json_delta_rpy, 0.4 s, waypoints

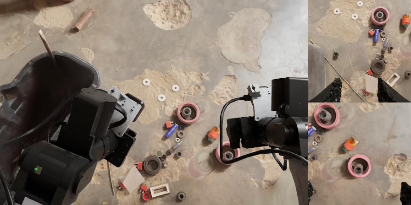R 233 -265 217, 28 4 -96, -6 -100 -6, 94. L 273 31 290, 34 -34 -88, -70 -72 1, 40. Camera 130 -11 877, 31 -6 -95, -20 -98 0

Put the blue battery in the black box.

{"right": {"position": {"x": -30.6, "y": 6.7, "z": -114.0}, "rotation": {"roll": -1.5, "pitch": 12.4, "yaw": -4.1}}, "left": {"position": {"x": 14.0, "y": -96.2, "z": -129.1}, "rotation": {"roll": -1.4, "pitch": -1.6, "yaw": -7.4}, "grip": 0.43}}
